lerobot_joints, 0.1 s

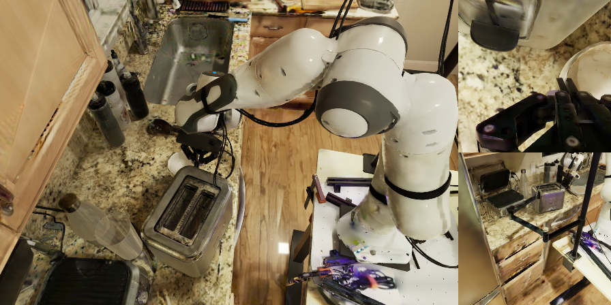R joints 6 23 -22 -123 48 137 37, 559 -87 90, 13 36 -92, 99 -2 13, 5. Camera 328 399 934, 13 -56 -82, -97 -23 0
{"j1.pos": 6.0, "j2.pos": 22.7, "j3.pos": -21.6, "j4.pos": -122.9, "j5.pos": 48.3, "j6.pos": 136.9, "j7.pos": 37.4, "grip.pos": 6}

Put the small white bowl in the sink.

{"j1.pos": 3.3, "j2.pos": 21.6, "j3.pos": -25.9, "j4.pos": -120.7, "j5.pos": 47.9, "j6.pos": 135.0, "j7.pos": 43.6, "grip.pos": 0}
